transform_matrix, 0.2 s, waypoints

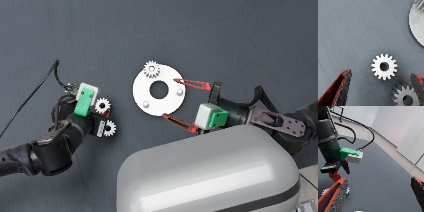R 298 -28 254, 57 82 -8, 77 -50 38, 65. L 362 153 75, 47 -33 -82, -58 -82 -1, 66. Camera 156 44 1018, 18 -5 -98, -26 -96 0
right matrix: -0.272 0.774 0.572 0.298 0.284 -0.503 0.816 -0.028 0.919 0.385 -0.083 0.254; gripper: 0.065
left matrix: 0.665 -0.578 0.473 0.362 -0.476 -0.816 -0.328 0.153 0.576 -0.007 -0.818 0.075; gripper: 0.066

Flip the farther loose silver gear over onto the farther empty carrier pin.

right matrix: -0.272 0.775 0.571 0.298 0.285 -0.502 0.817 -0.028 0.919 0.385 -0.084 0.254; gripper: 0.066
left matrix: 0.666 -0.580 0.469 0.367 -0.476 -0.814 -0.332 0.139 0.574 -0.002 -0.819 0.054
